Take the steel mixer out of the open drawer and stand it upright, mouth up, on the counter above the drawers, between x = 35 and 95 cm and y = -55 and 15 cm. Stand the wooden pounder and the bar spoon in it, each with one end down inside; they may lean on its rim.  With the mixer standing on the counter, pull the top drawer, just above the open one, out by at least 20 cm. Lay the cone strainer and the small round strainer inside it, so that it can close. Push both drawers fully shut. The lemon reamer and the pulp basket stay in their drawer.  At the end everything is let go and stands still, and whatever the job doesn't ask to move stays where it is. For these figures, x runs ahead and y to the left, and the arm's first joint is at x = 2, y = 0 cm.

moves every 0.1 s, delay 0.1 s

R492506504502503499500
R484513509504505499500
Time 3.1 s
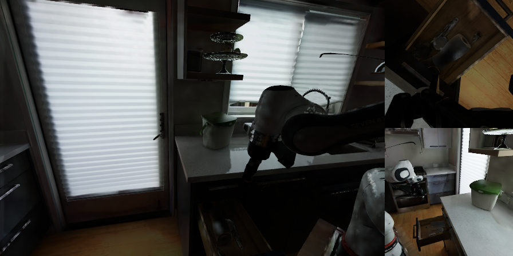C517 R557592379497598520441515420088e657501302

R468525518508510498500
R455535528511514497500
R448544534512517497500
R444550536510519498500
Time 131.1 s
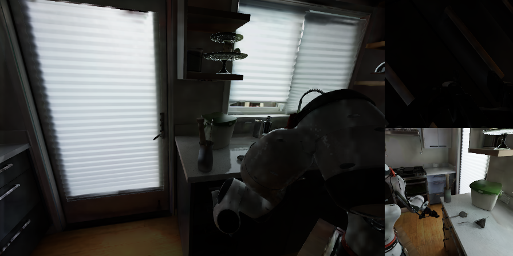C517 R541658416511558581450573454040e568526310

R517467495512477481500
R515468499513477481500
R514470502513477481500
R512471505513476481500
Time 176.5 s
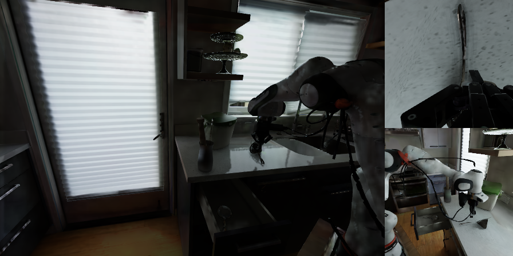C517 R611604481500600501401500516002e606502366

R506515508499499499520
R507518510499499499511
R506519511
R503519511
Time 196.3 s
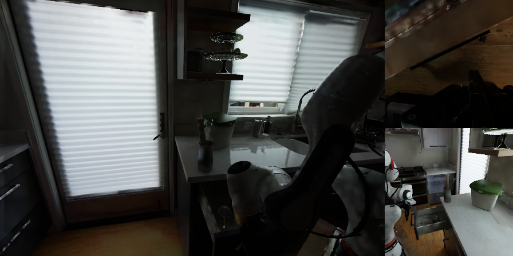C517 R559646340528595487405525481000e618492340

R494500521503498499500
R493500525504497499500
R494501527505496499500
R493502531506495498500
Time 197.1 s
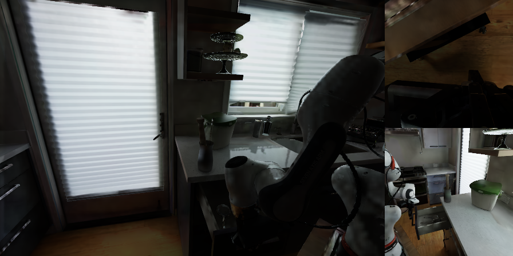C517 R558645349527596492405524480000e617492341

R484504570515495498500
R483504574516496498500
R482505575517495498500
R481505575517495499500
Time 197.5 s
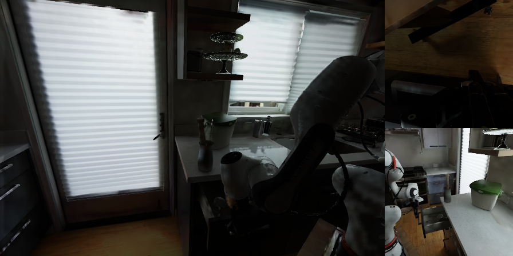C517 R555645364527596502406527479000e614493341

R480506574517495499500
R480506574517495499500
R480506574517495499500
R479506574517494499500
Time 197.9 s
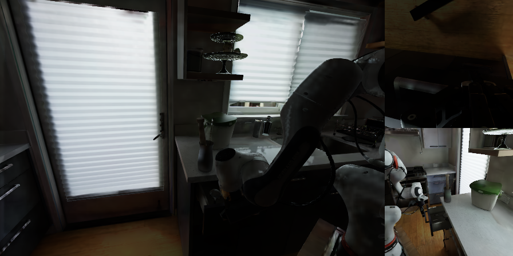C517 R552645381527595513407529479000e608495340

R479506574518494499500
R479505574518494499500
R479505574518494499500
R480505570517494499500
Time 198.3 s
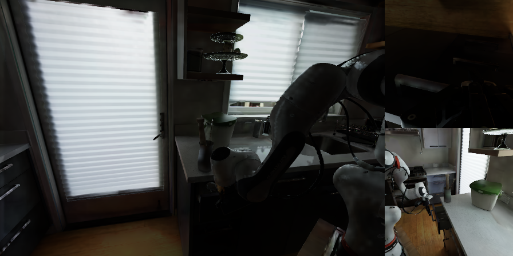C517 R549645397526593525407532480000e600497340

R481505566516494499500
R482505558514495499500
R483504552513495499500
R484504543511496499500
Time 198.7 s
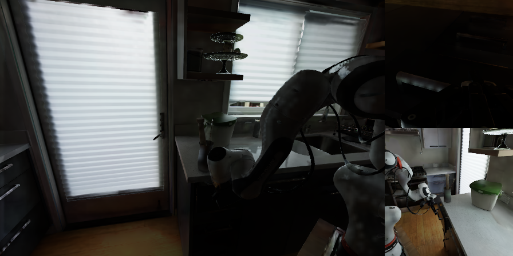C517 R546646412526590535408534481000e592501339

R485503537510496499500
R486503531509496499500
R486503527508496500500
R487503524507496500500
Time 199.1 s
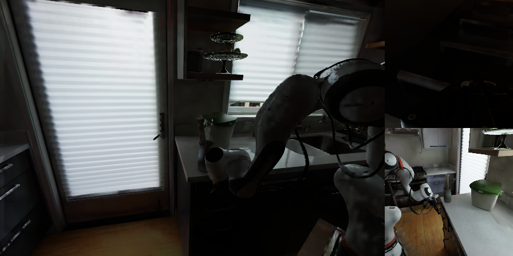C517 R545646419526588540408536482000e588504339

R487502522506496500500
R487502520506496500500
R487502519506496500500
R488502519506496500500
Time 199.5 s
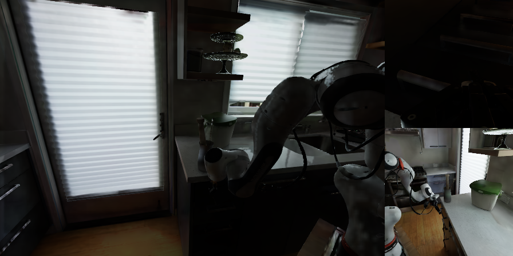C517 R544646422526587542409536482000e586505339

R488502519506496500500
R488501519506496500500
R487501519506496500500
R487501519506496500500
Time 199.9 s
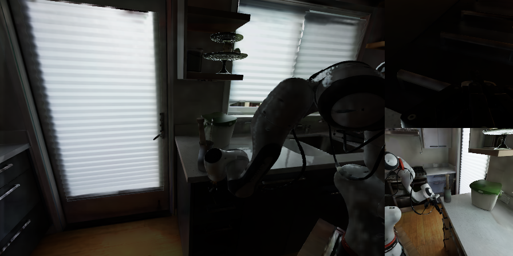C517 R544646423526586543409537482000e585506339

R487501519506496501500
R487501519506496501500
R487501519506496501500
R487501520506496500500
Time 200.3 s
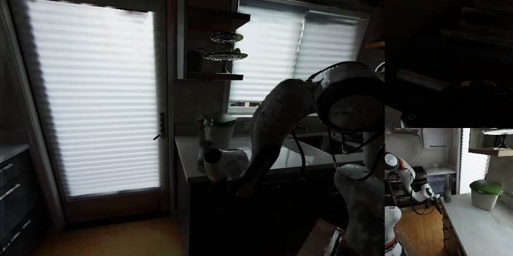C517 R544646425526586544409537482000e584506339

R487501520506496500500
R487501519505496500500
R488501517505496500500
R488501515505496500500
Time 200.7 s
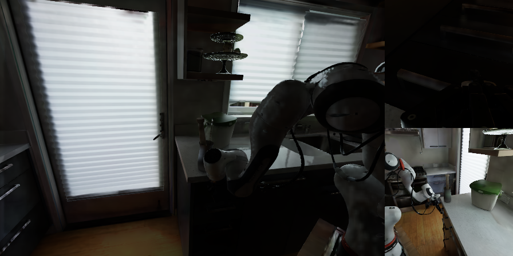C517 R544646426526585545409537482000e583507339

R488501514504496500500
R489501513504497500500
R489501513504497500500
R489501512504497501500
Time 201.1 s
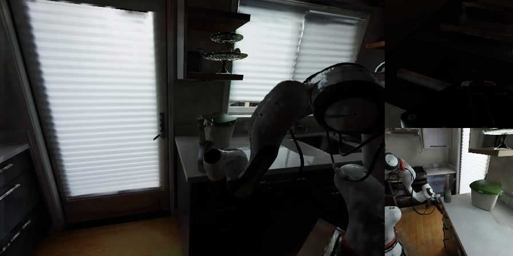C517 R543647427526585546409537482000e583507339

R489500512504497501500
R489500512504497501500
R489500512504497501500
R489499512504497501500
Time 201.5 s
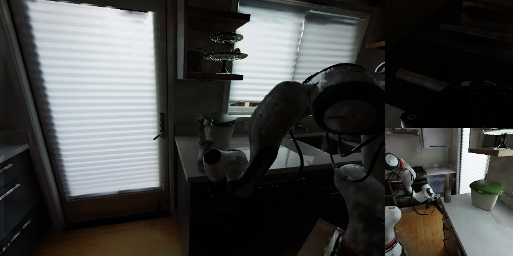C517 R543647427526585546409538482000e582508339

R491497505503497501500
R493495498503497501500
R498489486503498501540
R504482475503498501540
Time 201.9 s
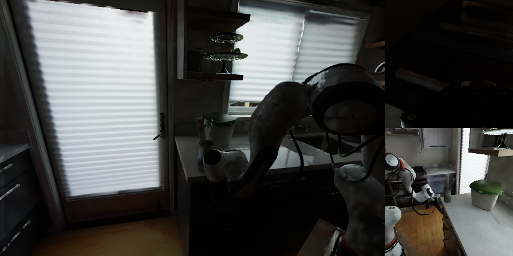C517 R543647427526584547409538481002e583507338

R514473466502498501540
R525466460500499500540
R535461457498500500540
R540458456497500501540
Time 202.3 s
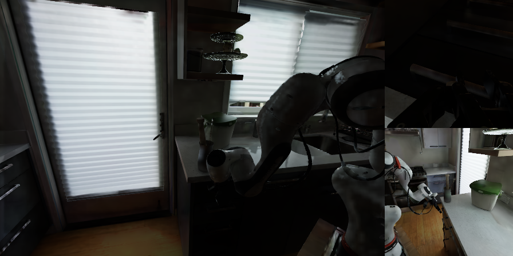C517 R546639422525581552410539482037e591502336

R539462457495500502540
R535467458494499503537
R525475463493499504527
R517480469494499504518
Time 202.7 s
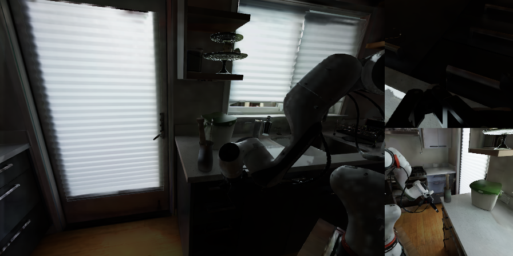C517 R557628415528580553411542483074e617493346

R509487477496499504509
R504492485499499502500
R502496490
R501497493
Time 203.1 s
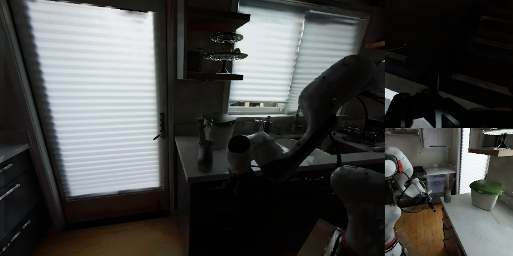C517 R560625410524584548409537481088e634494356

R501498495
R501498496
R501498496
R501499498
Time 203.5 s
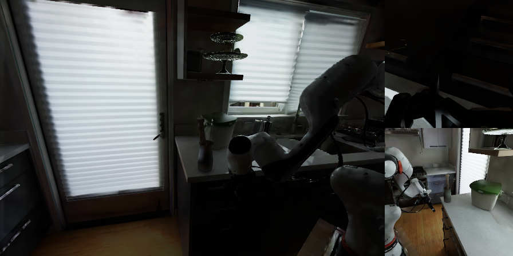C517 R560624409525584549409538481088e635494356

hold
hold
hold
hold
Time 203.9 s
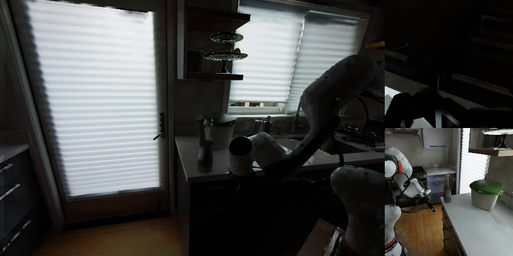C517 R561624409525583550409538481088e635494356

hold
hold
hold
hold
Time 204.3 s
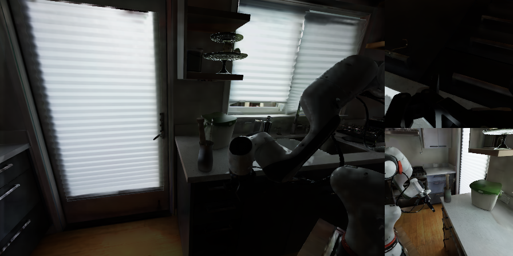C517 R561624409524583550409538481088e636494356

hold
hold
hold
hold
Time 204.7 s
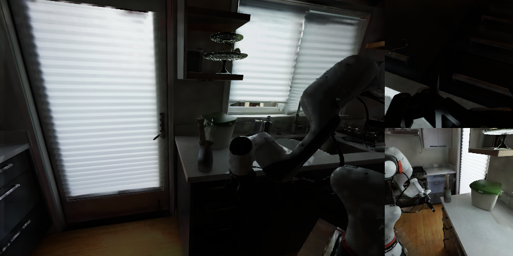C517 R561624409524583550409538481088e636494356

hold
hold
hold
hold
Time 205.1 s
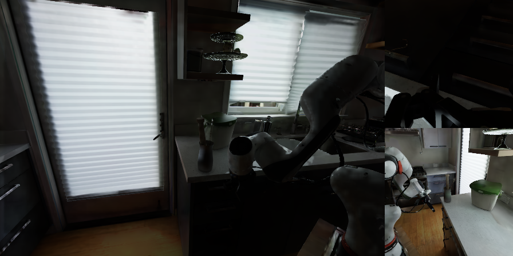C517 R561624409524583550409538481088e636494356

hold
hold
hold
hold
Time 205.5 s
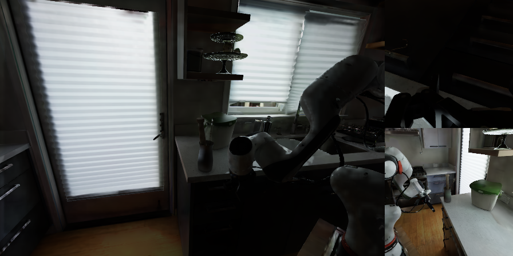C517 R561624409524583550409538481088e636494356

done
